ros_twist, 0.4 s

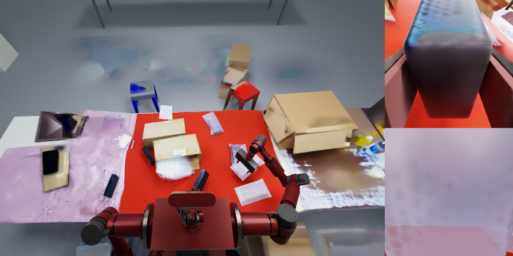R 400 -368 125, 0 0 -100, -80 -60 0, 91. L 252 -28 89, 76 -60 -25, -44 -75 50, 34. Camera -90 -1 1381, 55 0 -83, -1 -100 0

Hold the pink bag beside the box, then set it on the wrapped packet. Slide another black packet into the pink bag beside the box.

right_twist: {linear: {x: 0.000, y: 0.000, z: 0.000}, angular: {x: 0.00, y: 0.00, z: 0.00}}
right_gripper: {position: 0.070}
left_twist: {linear: {x: 0.017, y: -0.167, z: 0.021}, angular: {x: -0.77, y: 0.38, z: -0.37}}
left_gripper: {position: 0.010}
